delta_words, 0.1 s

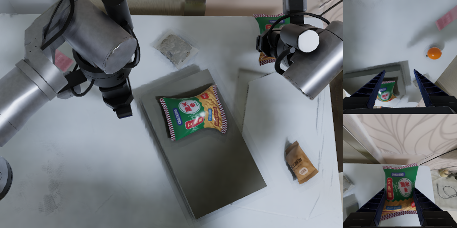R 243 837 430, -3 79 62, 100 0 4, 63. L -104 817 288, 0 100 0, -24 0 97, 83. Camera 913, 0 96 28, 100 0 0

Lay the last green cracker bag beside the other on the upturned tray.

R near 1 tipaway 0 close 6 L right 0 tipaway 0 open 1
